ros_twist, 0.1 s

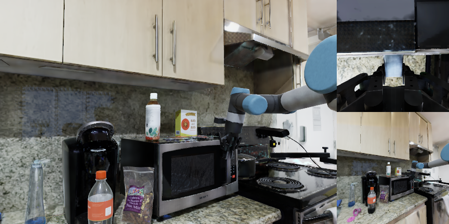R 529 -445 223, 22 -11 -97, -43 -90 0, 25. Camera 320 519 365, 47 -88 5, -88 -47 0

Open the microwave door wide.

twist: {linear: {x: -0.090, y: 0.061, z: 0.000}, angular: {x: 0.01, y: -0.02, z: -0.31}}
gripper: {position: 0.012}
